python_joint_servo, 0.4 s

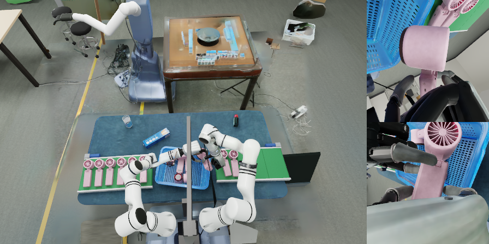R joints 83 -69 52 -80 101 106 -44, 316 -141 232, 5 66 -75, -1 -75 -66, 47, tips 0 91 127, -13 128 154, -14 79 84, -31 80 76, -48 86 70. L joints -74 -102 -3 -49 104 70 -36, 355 -126 217, -56 -65 -51, 39 -75 53, 47, tips 16 86 130, 34 131 146, 27 79 92, 41 82 80, 57 89 63. Camera -125 12 1394, 54 -3 -84, -8 -100 -2
right.servo_j([1.442, -1.200, 0.901, -1.402, 1.769, 1.850, -0.770])
right.gripper.move(0.047)
right.move_thumb(0.000, 0.091, 0.127)
right.move_index(-0.013, 0.128, 0.154)
right.move_middle(-0.014, 0.079, 0.084)
right.move_ring(-0.031, 0.080, 0.076)
right.move_little(-0.048, 0.086, 0.070)
left.servo_j([-1.296, -1.776, -0.047, -0.854, 1.817, 1.214, -0.637])
left.gripper.move(0.047)
left.move_thumb(0.016, 0.086, 0.130)
left.move_index(0.034, 0.131, 0.146)
left.move_middle(0.027, 0.079, 0.092)
left.move_ring(0.041, 0.082, 0.080)
left.move_little(0.057, 0.089, 0.063)

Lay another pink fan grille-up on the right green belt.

right.servo_j([1.443, -1.200, 0.903, -1.404, 1.769, 1.851, -0.769])
right.gripper.move(0.000)
right.move_index(-0.013, 0.129, 0.154)
left.servo_j([-1.289, -1.726, -0.012, -0.699, 1.855, 1.290, -0.839])
left.gripper.move(0.054)
left.move_ring(0.041, 0.082, 0.081)
